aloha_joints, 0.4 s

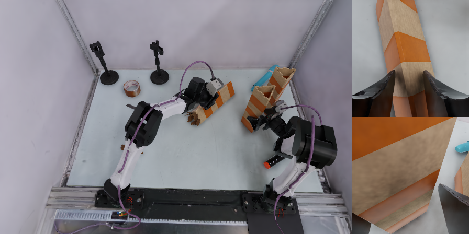R joints -19 104 24 72 -51 -4, 386 -303 92, 85 52 -8, 52 -85 -2, 85. L joints -36 136 100 3 15 16, 487 -97 65, 51 -70 -50, -84 -54 -10, 37. Camera -184 21 963, 53 6 -85, 4 -100 -4
[-0.626, 2.372, 1.753, 0.053, 0.257, 0.277, 0.44, -0.327, 1.815, 0.425, 1.253, -0.886, -0.070, 0.99]

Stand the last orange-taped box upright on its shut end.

[-0.663, 2.337, 1.676, 0.063, 0.305, 0.187, 0.71, -0.327, 1.816, 0.425, 1.255, -0.886, -0.070, 1.00]
